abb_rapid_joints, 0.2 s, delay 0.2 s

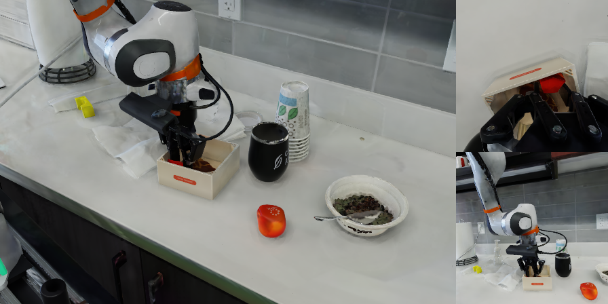R joints 0 7 -9 -152 2 159 -10, 419 -66 43, 0 0 -100, 0 100 0, 35. Camera -157 -792 687, 58 59 -55, 72 -70 1
MoveAbsJ [0.3,6.6,-9.0,-152.0,1.6,159.0,-10.0], vmax, fine, tool0;
g_MoveTo 35.4;

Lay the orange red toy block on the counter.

MoveAbsJ [0.4,6.5,-9.0,-150.2,1.4,157.0,-9.8], vmax, fine, tool0;
g_MoveTo 0.0;
